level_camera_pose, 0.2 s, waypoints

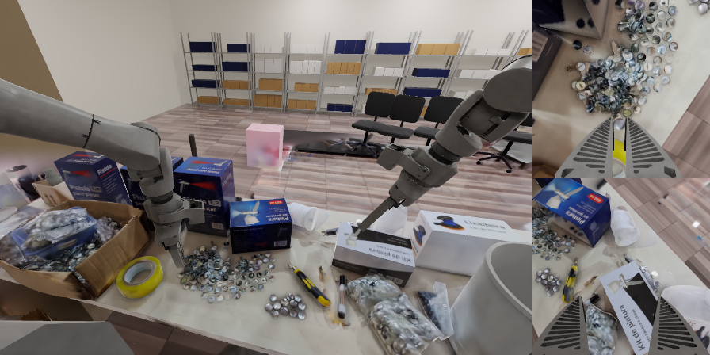R 315 412 476, -22 94 26, 76 0 65, 119. L -259 559 439, 0 100 0, 30 0 -95, 19. Base. Camera 635, 0 51 86, 100 -1 0
R579603369478594526576500565119 L435640360500600500530500405019 B500500500

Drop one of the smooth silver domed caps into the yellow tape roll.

L429640359500600499534500406015
